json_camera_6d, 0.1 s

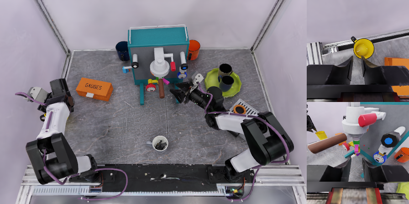R 98 -65 922, -77 -54 32, 63 -68 37, 37. L -456 47 933, -76 16 63, 20 -86 46, 26. Camera 952, -2 -49 -87
{"right": {"position": [0.098, -0.065, 0.922], "rotation": [-0.017, -0.489, -0.872, 0.632, -0.681, 0.370], "gripper": 0.037}, "left": {"position": [-0.456, 0.047, 0.933], "rotation": [-0.620, -0.477, -0.623, 0.202, -0.865, 0.460], "gripper": 0.026}}

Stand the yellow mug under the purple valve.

{"right": {"position": [0.098, -0.065, 0.922], "rotation": [-0.017, -0.489, -0.872, 0.632, -0.681, 0.370], "gripper": 0.038}, "left": {"position": [-0.468, 0.052, 0.934], "rotation": [-0.581, -0.472, -0.664, 0.148, -0.863, 0.484], "gripper": 0.025}}
